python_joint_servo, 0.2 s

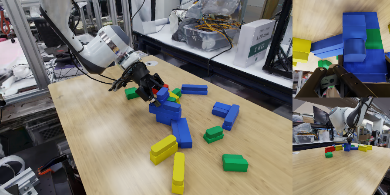R joints 31 24 -11 -120 -60 132 131, 589 63 94, 31 -64 -71, 90 44 0, 63. Camera 233 -405 494, 43 71 -55, 83 -55 -6
arm.servo_j([0.533, 0.427, -0.199, -2.099, -1.042, 2.298, 2.291])
arm.gripper.move(0.063)

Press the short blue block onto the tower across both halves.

arm.servo_j([0.532, 0.442, -0.197, -2.081, -1.032, 2.293, 2.289])
arm.gripper.move(0.087)
